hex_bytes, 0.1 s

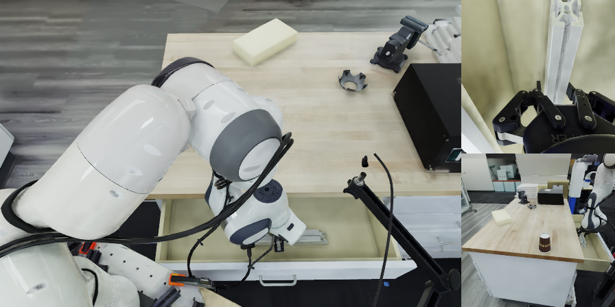R 157 966 332, 21 98 0, -1 0 100, 51. Camera 831, 0 82 57, 100 0 0

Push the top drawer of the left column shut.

7D57F174C800800800684
